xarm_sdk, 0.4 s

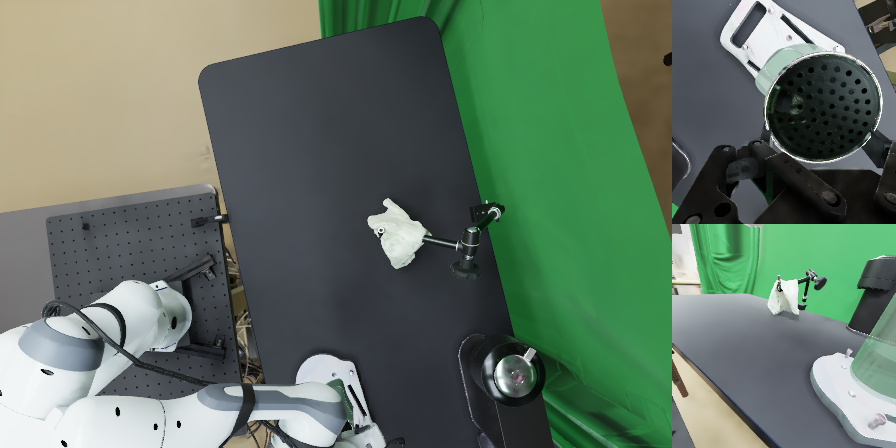R 415 -268 270, -1 2 -100, -85 52 2, 77. Camera 474 112 1379, 1 4 -100, 99 -16 0
arm.set_servo_cartesian([414.9, -267.9, 269.8, 178.7, 0.5, -121.4])
arm.set_gripper_position(786)

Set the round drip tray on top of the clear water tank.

arm.set_servo_cartesian([416.2, -271.3, 258.5, 179.9, 0.5, -120.4])
arm.set_gripper_position(378)
